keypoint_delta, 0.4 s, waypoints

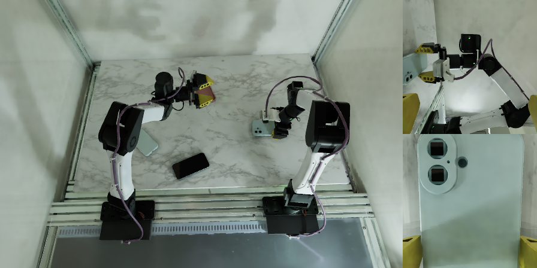R 292 961 524, -31 95 2, 1 -2 100, 75. L 19 781 589, 99 2 13, 1 -100 3, 92. Camera 985, -2 89 46, 100 2 0

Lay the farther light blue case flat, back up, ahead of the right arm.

R499500495494494508494500477 L500500500500495500500504500
